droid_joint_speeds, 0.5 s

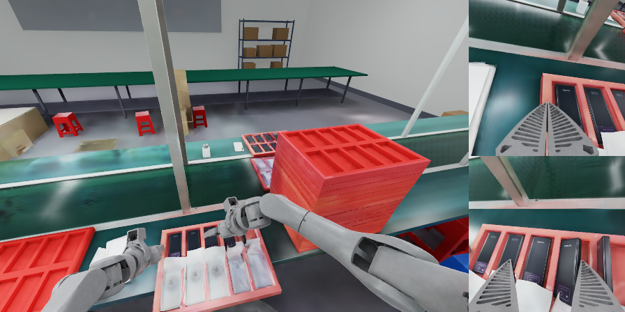R joints -41 -18 -54 -80 72 -46 -30, 389 74 71, 38 37 -85, 37 -90 -22, 120. L joints 92 25 -2 -102 -48 37 14, 339 318 44, 66 -4 -75, 19 -96 22, 0. Base. Camera -113 25 806, 83 -2 -55, -1 -100 1

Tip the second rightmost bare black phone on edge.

[0.00, 0.01, 0.02, -0.04, 0.04, -0.02, -0.05, 0.00, 0.00, 0.00, 0.00, 0.00, 0.00, 0.00, 0.00, 1.00, 0.000, 0.000, 0.000]
